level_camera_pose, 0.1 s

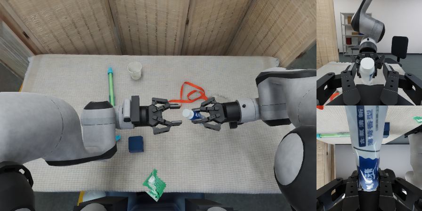R 147 656 241, -98 21 -5, 5 0 -100, 30. L 69 613 230, 100 1 5, 5 0 -100, 52. Camera 846, 0 92 40, 100 0 0
R537664310402521495505500400030 L517653307600501505505500400052

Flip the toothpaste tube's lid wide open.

R537664310402521495505500400000 L521654309600501504504500400052
